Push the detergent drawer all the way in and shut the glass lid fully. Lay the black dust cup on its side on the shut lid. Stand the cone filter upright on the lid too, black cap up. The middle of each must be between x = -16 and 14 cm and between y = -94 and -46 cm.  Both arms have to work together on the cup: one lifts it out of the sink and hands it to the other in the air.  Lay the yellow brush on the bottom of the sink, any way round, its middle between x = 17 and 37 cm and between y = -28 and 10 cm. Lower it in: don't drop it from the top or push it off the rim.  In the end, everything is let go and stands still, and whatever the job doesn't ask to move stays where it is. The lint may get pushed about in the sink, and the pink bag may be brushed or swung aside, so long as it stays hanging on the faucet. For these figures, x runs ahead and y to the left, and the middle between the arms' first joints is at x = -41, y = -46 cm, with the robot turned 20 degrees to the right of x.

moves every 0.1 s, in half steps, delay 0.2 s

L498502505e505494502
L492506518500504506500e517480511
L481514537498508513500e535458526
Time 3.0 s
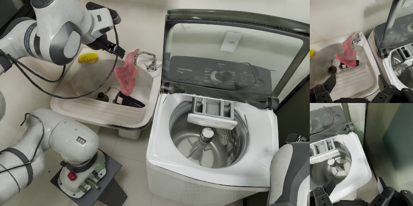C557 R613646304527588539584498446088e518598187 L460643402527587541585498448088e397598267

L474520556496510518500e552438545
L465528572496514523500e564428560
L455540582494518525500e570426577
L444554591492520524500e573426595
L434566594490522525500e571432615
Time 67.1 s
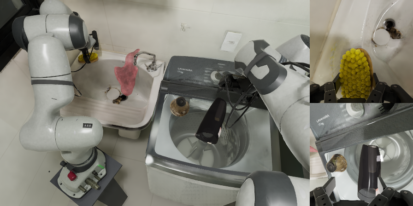C557 R573675370471594517585534460088e554573252 L391740490496599514524515404066e417606386

L504468494
L507436489
L507446489
L500482494
L498514501
L500506506
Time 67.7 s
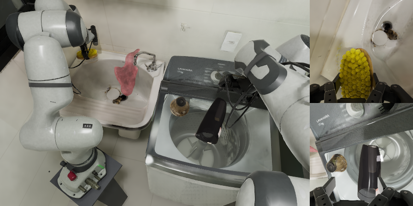C557 R573675370471594517585534460088e554573252 L392731488496599514524515404066e418601382

L500494506
L501496502
hold
hold
L510502488500498500490
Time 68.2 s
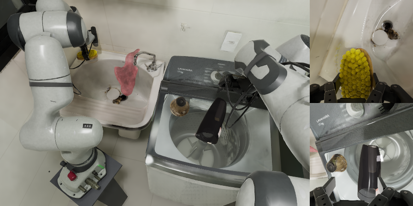C557 R573675370471594517585534460088e554573252 L392732489496599514524515404066e419601383

L522504473500494500490
L536506457503492501490
L541508449503490501490
L540520445501488502490
L537530448501488502490
L531532457501488504490
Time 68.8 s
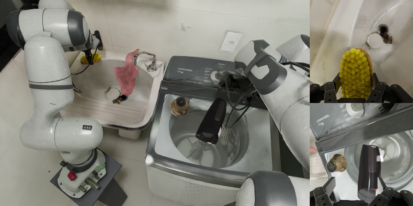C557 R573675370471594517585534460088e554573252 L401735478495599514532515406066e422598380

L520544467501486502490
L511556479501484502490
L504564488501486502490
L504568492503488503490
L503566497503486501490
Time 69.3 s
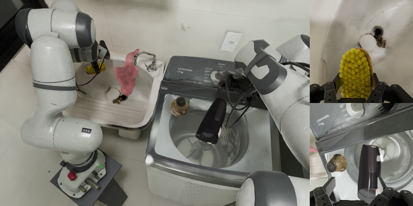C557 R573675370471594517585534460088e554573252 L406748469492599513543516411066e428601382

L497568499501486502490
L497570499501488502490
L500568500503488501490
L499568496503488501490
L499570498501490502490
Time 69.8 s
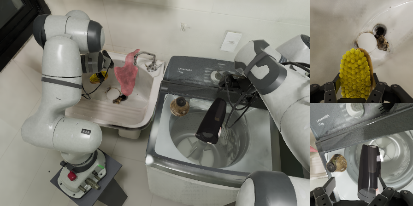C557 R573675370471594517585534460088e554573252 L407766467489599513554517417066e431613390

L500568500501492502490
L498568501501492502490
L496570499503492501490
L496570501502492499490
L498570501500494500490
